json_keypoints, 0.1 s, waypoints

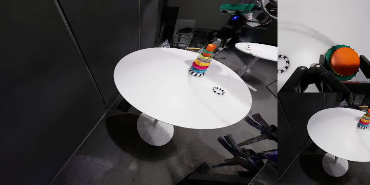R 654 -110 166, 6 49 -87, 98 -18 -4, 64. Camera 348 501 364, 62 -30 -73, -43 -90 1
{"arm": {"points": [647.0, -169.7, 270.5, 612.9, -102.6, 167.9, 695.8, -118.1, 165.0]}}

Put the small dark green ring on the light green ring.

{"arm": {"points": [652.2, -173.0, 252.1, 631.8, -107.7, 148.5, 694.4, -119.5, 148.3]}}
